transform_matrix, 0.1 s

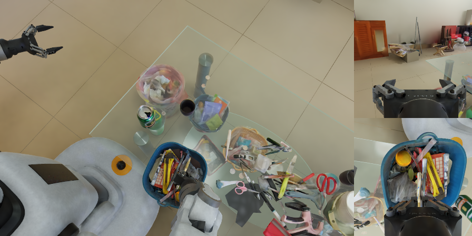R 326 -256 111, 26 31 -91, -22 94 26, 9. L 421 446 165, 89 -37 -27, -39 -92 0, 102. Camera 260 -276 1001, 22 18 -96, 63 -78 0
right matrix: -0.939 -0.219 0.264 0.326 -0.131 0.940 0.314 -0.256 -0.317 0.260 -0.912 0.111; gripper: 0.009
left matrix: 0.252 -0.389 0.886 0.421 -0.106 -0.921 -0.374 0.446 0.962 0.001 -0.274 0.165; gripper: 0.102

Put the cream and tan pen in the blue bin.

right matrix: -0.940 -0.221 0.259 0.323 -0.134 0.939 0.317 -0.253 -0.313 0.263 -0.913 0.098; gripper: 0.000
